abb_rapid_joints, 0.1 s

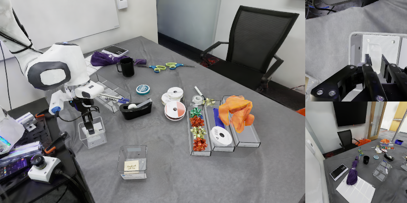R joints -23 8 -9 -160 -40 163 17, 298 -190 75, -12 -17 -98, 21 96 -19, 20. Camera 267 -737 620, 40 64 -66, 82 -57 -7
MoveAbsJ [-22.6,7.7,-9.5,-159.6,-39.7,163.1,17.5], vmax, fine, tool0;
g_MoveTo 19.5;

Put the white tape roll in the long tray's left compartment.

MoveAbsJ [-21.1,-9.5,-6.9,-164.2,-27.4,150.7,1.7], vmax, fine, tool0;
g_MoveTo 0.0;
